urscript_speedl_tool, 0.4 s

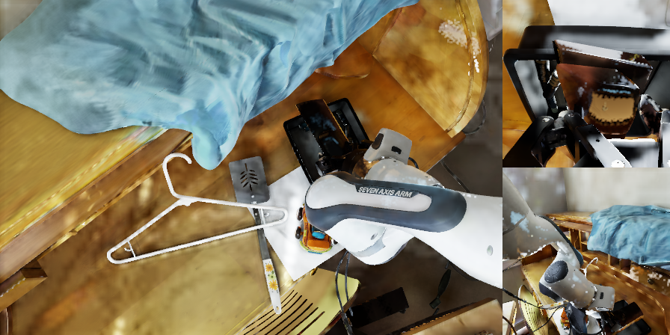R 190 901 250, -24 84 49, -91 -1 -42, 54. Camera 968, 0 97 23, 100 0 0

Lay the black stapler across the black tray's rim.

speedl(in_tool([0.000, 0.000, -0.001, 0.00, 0.00, 0.00]), a=5)
rq_move(200)
